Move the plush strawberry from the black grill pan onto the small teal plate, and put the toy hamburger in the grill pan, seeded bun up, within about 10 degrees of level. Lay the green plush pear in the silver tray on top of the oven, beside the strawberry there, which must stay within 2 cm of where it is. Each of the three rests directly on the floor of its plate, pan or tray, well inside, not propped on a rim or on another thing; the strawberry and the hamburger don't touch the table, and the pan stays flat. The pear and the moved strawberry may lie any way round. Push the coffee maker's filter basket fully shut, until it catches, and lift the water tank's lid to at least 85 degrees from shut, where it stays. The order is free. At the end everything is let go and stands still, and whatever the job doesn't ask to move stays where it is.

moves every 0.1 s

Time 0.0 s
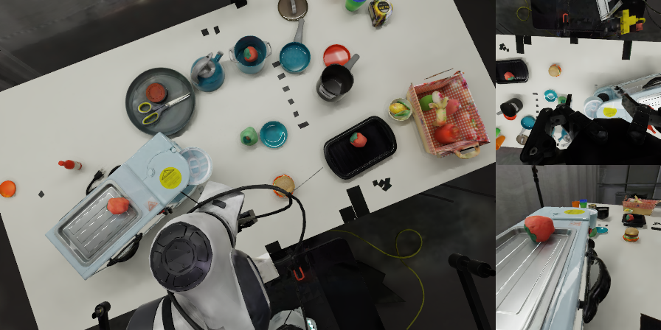C585 R488675234506600498410504458088e537605128

R492510515499498504460
R485520530497496508460
R475533548495493513460
R469542562493491517460
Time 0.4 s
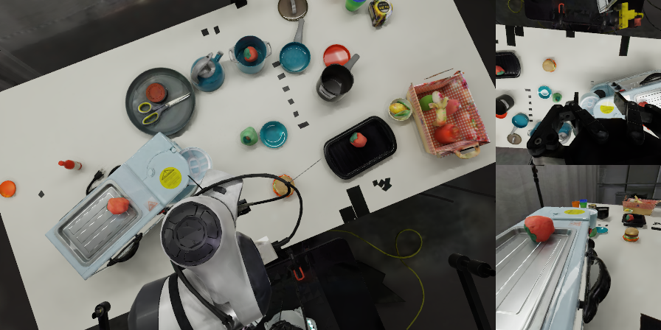C585 R485681241498600496411497454061e535605135

R464546571493490518460
R461546576493489519460
R459545578493489519460
R459543579493489519465
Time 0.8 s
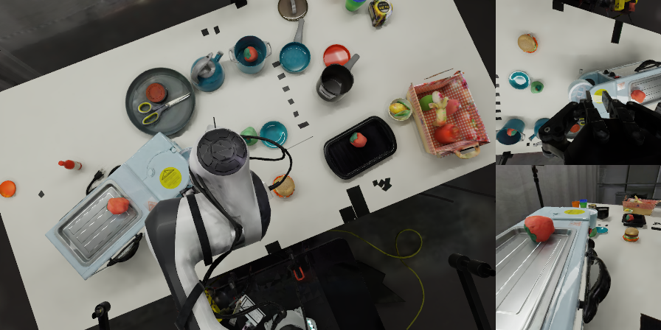C585 R475696259480597488419477447021e527606156

R459542580493489519475
R459542581494489519484
R460545581494488519495
R461546578493488519500
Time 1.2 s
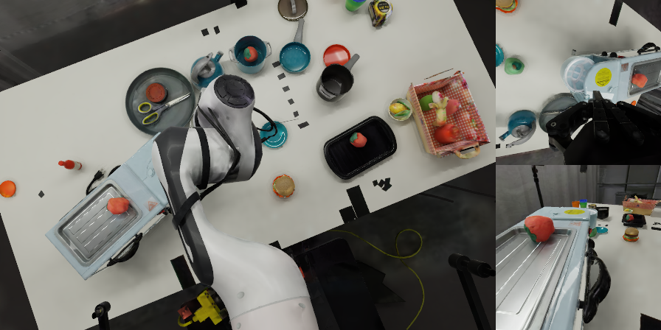C585 R464710279464591480430459441001e519617181

R463548566493488519500
R465550556493488519500
R468549541494489518500
R471547531495490517500
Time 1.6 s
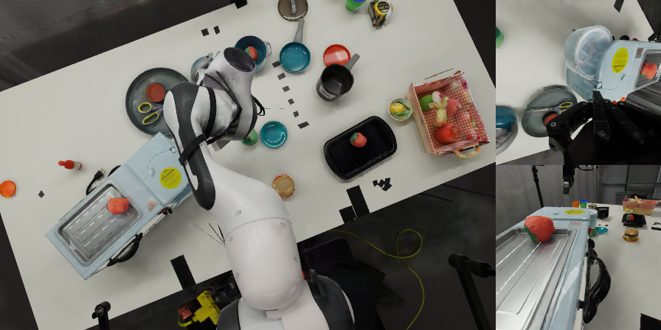C585 R455727293452583470444445438001e515634201

R479529521497493512500
R486512515498496508500
R492497510499498505500
R495488507500498504500
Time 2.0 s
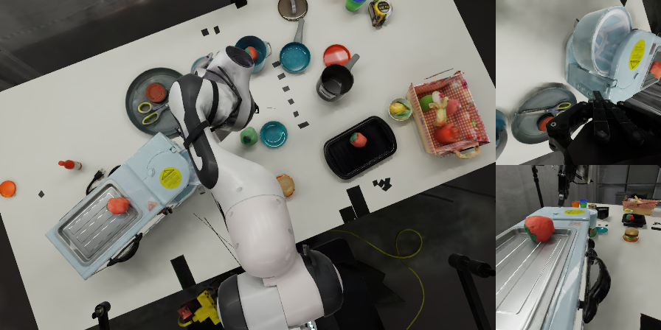C585 R451735296449579467449441437001e514643208

R497487505500499504500
R498490504500499503500
R499494503
R500499502
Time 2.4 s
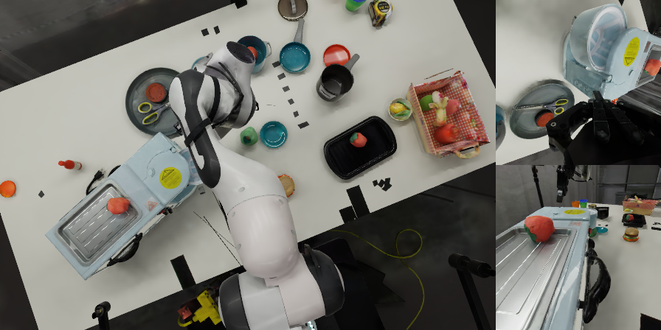C585 R451732297447578466451440437001e515644209

hold
R499503500
R499502500
hold
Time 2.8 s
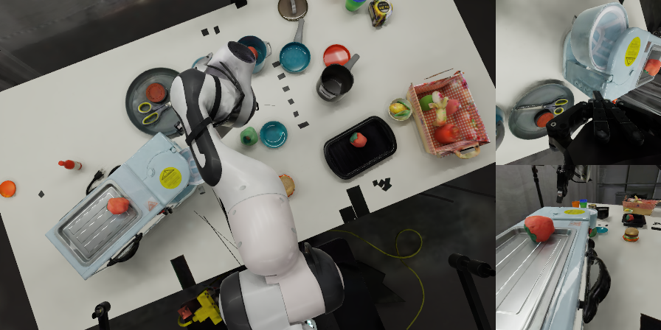C585 R451732297447577466452439437001e515644209

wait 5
R499507495500502500500
R498515491500504500500
R497522489500504500500
R496527487
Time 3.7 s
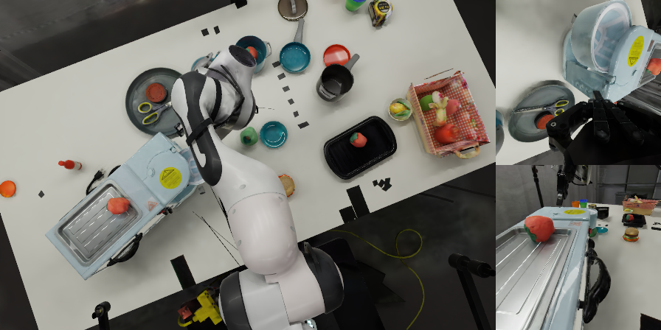C585 R450736296445577466451438438001e515645209

R495525484
R495522483
R494515482
R495509481
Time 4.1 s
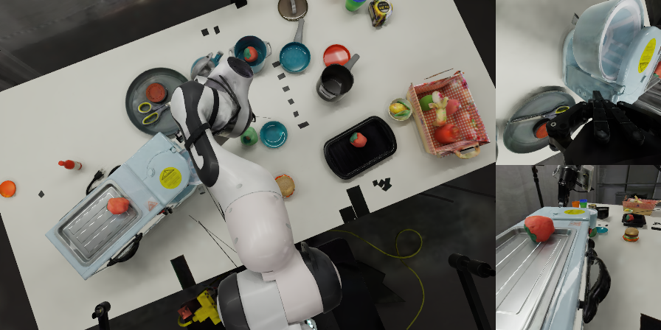C585 R448742293445576466451438439001e514644209

R495503481
R496498481
R497494483
R498492484
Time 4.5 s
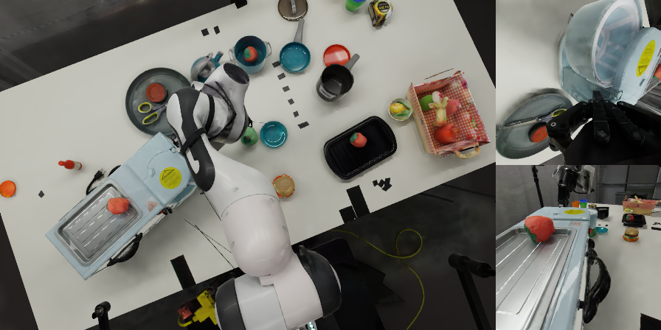C585 R446743290445576466451438439001e513642207

R500490487
R500489487
R500487488
R500486488
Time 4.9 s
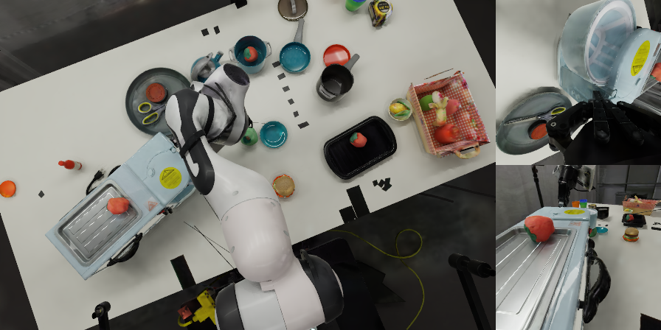C585 R446740289445577467451438438001e514640206

R500486488
R500485488
R499485487
R499486487
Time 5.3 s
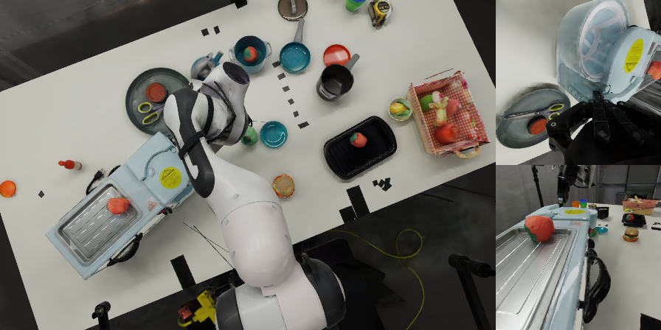C585 R446737290445577469451439437001e514638205

R497487488
R496488489
R492488492
R489489496498500498500
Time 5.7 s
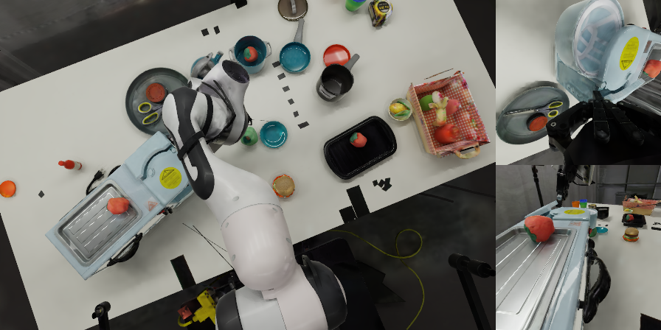C585 R445734290444577469451440437001e514638204

R485487500498500498500
R482487504498500498500
R479490507498500498500
R481494512498500497500
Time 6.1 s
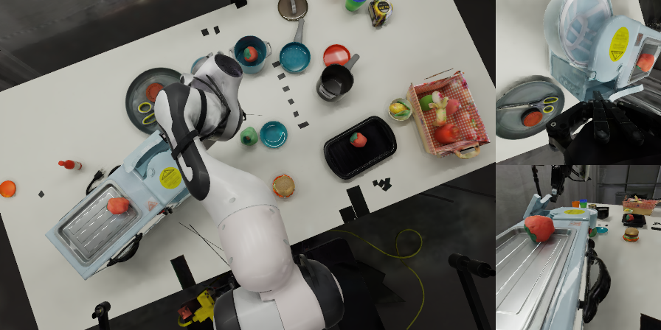C585 R440729291444576468452439437001e513639205

R486498513499500497500
R490501514499501496500
R492503512499501496500
R493503511499501496500
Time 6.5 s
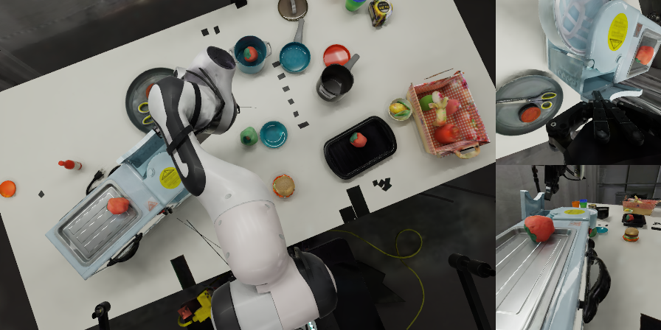C585 R437728295443576468452438438001e512643207

R493503509499500496500
R494504509500500496500
R493504509500500496500
R495505507500500496500
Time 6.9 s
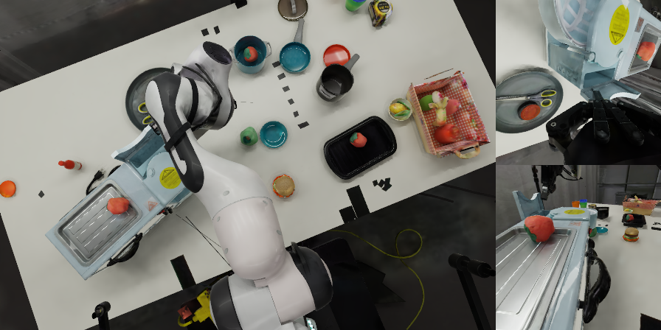C585 R435727297443576468452438438001e511646209

R497505505500501496500
R499505503500501496500
R500504501499501496500
R501503501500501496500
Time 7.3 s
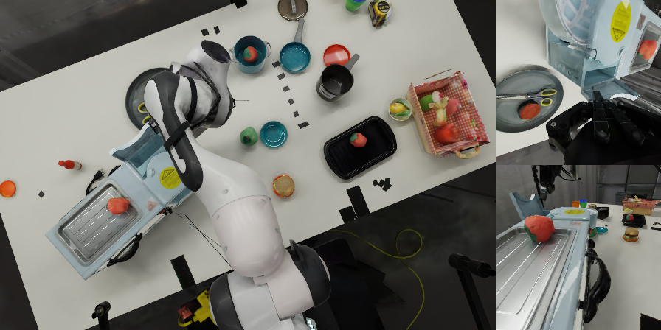C585 R434728298444576468452438438001e510647209

R501503501500500496500
R500503500
R499502500
hold
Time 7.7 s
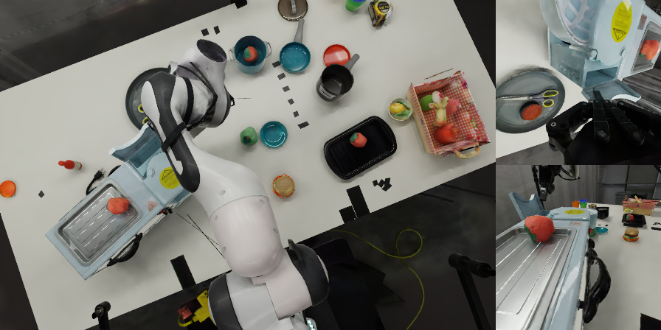C585 R434728298446578468450440438001e510648209

hold
hold
hold
hold
R518500500
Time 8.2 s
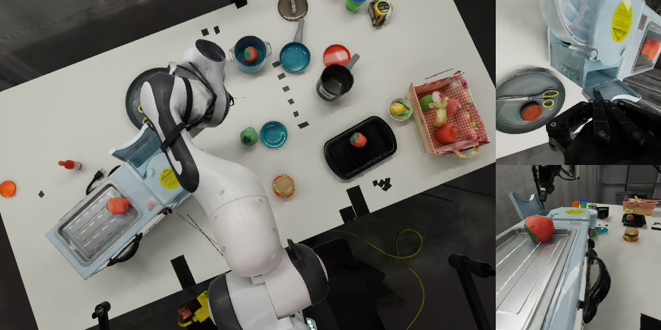C585 R434728298446578468450440438001e510648210

R535499499
R554505497
R567509493
R574515488
